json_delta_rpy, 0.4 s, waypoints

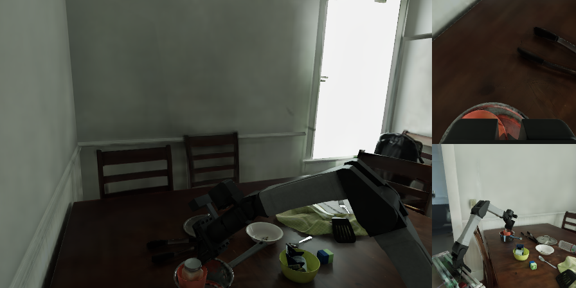R 559 56 91, 68 21 -70, 14 -98 -15, 2. Camera 119 568 572, 60 -77 -22, -78 -62 3

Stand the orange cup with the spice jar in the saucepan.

{"arm": {"rotation": {"roll": -0.1, "pitch": 0.5, "yaw": -0.8}, "grip": 0.21}}
